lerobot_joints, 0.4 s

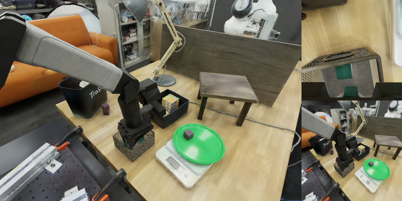R joints -16 133 94 -45 0 0, 400 -113 28, 12 -3 -99, -28 -96 -1, 22. Camera 188 -396 473, 62 52 -59, 64 -77 0
{"j1.pos": -16.0, "j2.pos": 132.7, "j3.pos": 94.5, "j4.pos": -44.6, "j5.pos": -0.3, "j6.pos": 0.1, "grip.pos": 29}

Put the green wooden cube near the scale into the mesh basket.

{"j1.pos": -16.0, "j2.pos": 133.3, "j3.pos": 95.5, "j4.pos": -44.3, "j5.pos": -0.4, "j6.pos": -0.1, "grip.pos": 0}
